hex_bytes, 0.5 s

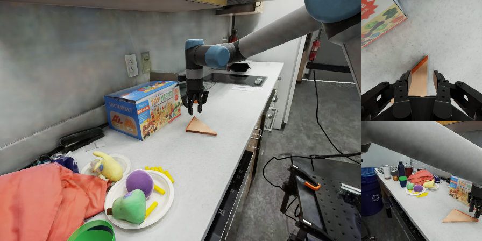R 51 345 772, 0 100 -1, 90 0 44, 38. Camera 402, -2 46 89, 100 5 0

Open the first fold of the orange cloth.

8137FD8638008008078DC
